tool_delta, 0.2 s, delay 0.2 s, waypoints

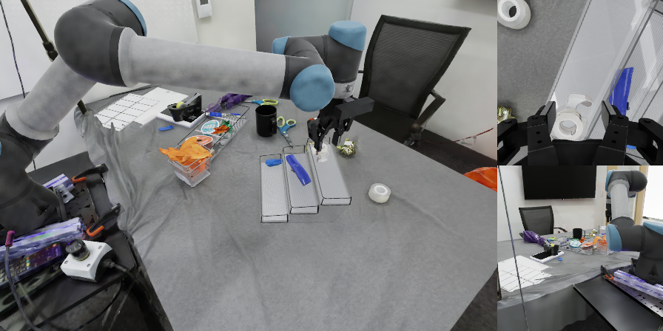R 196 460 584, 0 100 0, -92 0 -39, 49. Camera 611, -4 67 74, 100 6 0

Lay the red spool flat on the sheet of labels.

R496501498501500496501
